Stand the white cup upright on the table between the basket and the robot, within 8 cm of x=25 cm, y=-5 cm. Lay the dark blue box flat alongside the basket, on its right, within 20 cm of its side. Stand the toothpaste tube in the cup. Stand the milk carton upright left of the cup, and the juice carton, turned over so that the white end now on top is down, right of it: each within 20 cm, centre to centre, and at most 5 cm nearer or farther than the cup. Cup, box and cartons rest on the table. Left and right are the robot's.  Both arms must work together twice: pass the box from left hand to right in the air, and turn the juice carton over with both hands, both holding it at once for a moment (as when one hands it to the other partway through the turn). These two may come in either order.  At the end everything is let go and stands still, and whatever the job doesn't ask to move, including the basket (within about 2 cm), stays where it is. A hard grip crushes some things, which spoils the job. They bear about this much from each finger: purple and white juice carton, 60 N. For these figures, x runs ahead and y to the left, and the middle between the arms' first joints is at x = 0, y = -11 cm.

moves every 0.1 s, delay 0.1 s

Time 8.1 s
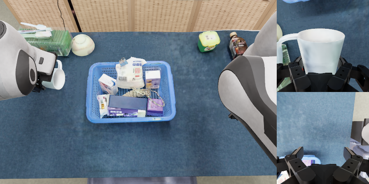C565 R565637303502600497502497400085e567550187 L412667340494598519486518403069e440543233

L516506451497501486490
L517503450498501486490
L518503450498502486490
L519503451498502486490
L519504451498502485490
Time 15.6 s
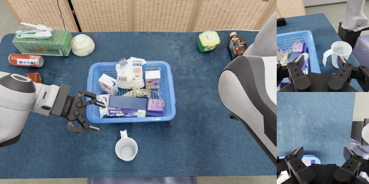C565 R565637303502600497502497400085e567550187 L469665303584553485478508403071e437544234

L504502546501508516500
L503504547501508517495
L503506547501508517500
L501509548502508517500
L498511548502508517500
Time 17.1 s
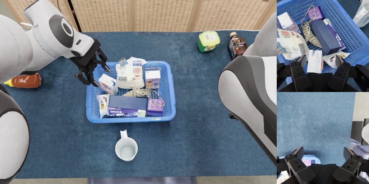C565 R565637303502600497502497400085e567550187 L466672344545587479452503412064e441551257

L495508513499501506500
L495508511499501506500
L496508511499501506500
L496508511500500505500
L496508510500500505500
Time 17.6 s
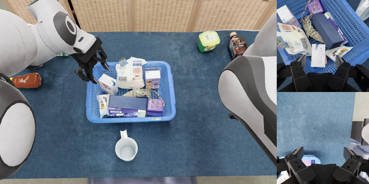C565 R565637303502600497502497400085e567550187 L464673348540589479450502413064e442553260

L497507507499500504500
L497505505499500503500
L498504503499499503500
L498503502
L498503501
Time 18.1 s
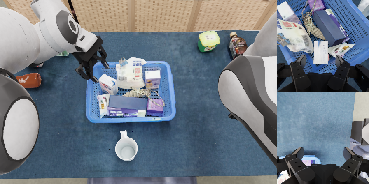C565 R565637303502600497502497400085e567550187 L464675350538590479449501414064e442554262

L498503501
L499503501
L500502500
hold
hold
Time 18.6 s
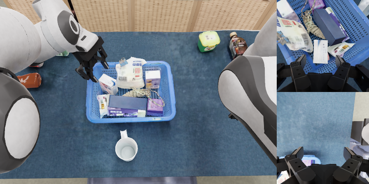C565 R565637303502600497502497400085e567550187 L463675350536591479450500413064e442554262

hold
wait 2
L505511497
L511523495
L515534491
L517541488
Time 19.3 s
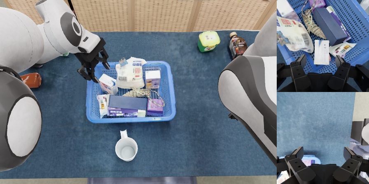C565 R565637303502600497502497400085e567550187 L465680350535591479449499414064e442555264

L513532489
L510520491
L506509494
L505502496
L504500496
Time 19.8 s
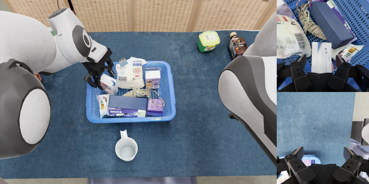C565 R565637303502600497502497400085e567550187 L468688348534591478449498414064e443558268

L505501495
L505501495501498498460
L505501495500498498460
L504501494500499498460
L504501494500499498460
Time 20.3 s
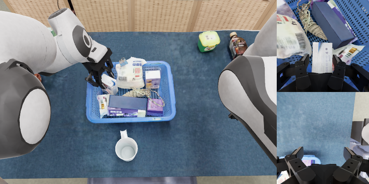C565 R565637303502600497502497400085e567550187 L468688349534591478450498414047e443558268

L504501494500499498460
L504502494500499498464
L504502494500500498464
L504502494500501499464
L504492495
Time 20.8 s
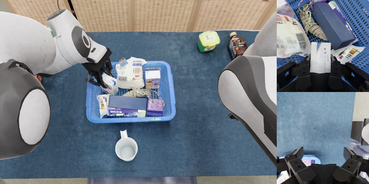C565 R565637303502600497502497400085e567550187 L468688348536591479452499413036e443557267

L503481495
L502465496
L499448497
L494431497
L491420496
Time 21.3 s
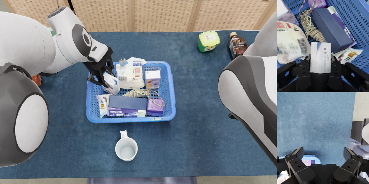C565 R565637303502600497502497400085e567550187 L470683348537591479450500413035e443555264

L487416495
L484416495
L484438496
L485460498498499503490
L487479499498499503490
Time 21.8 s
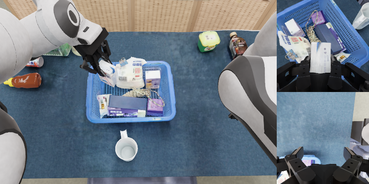C565 R565637303502600497502497400085e567550187 L470659346538590481450503413035e443549251

L488489499497500503490
L488491499497500503490
L488491500497500503490
L490491502
L493491503
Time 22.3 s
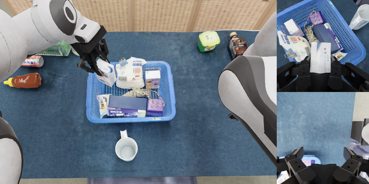C565 R565637303502600497502497400085e567550187 L468657345537591479450500413035e442548250

L497494503
L500497501
hold
L502501499
L502501499
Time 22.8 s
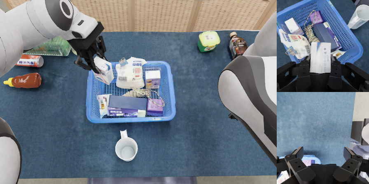C565 R565637303502600497502497400085e567550187 L467655346536591479451499413035e442548250

L502501500
L502501500
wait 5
L497501485500506500490
L495501471500513499490
L493500457501519499490
L491498448501522499490
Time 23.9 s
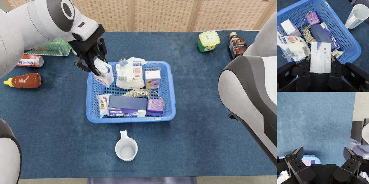C565 R565637303502600497502497400085e567550187 L467656343534591475445498416035e442548249

L490495444502523499490
L489494442502523498490
L489494442502523498490
L489494442502523498490
L490495442502524498490
